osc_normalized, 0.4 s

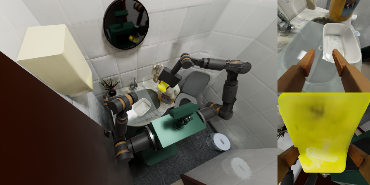R 308 -50 392, -1 34 -94, -76 -61 -21, 66. L 367 214 154, 19 -71 -67, -93 -34 10, 29. Camera -57 300 1071, 48 -19 -86, -36 -93 0

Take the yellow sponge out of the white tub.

[-0.002, -0.004, 0.003, 0.004, -0.002, -0.006, -0.72, 0.000, 0.000, 0.000, 0.000, 0.000, 0.000, 0.17]
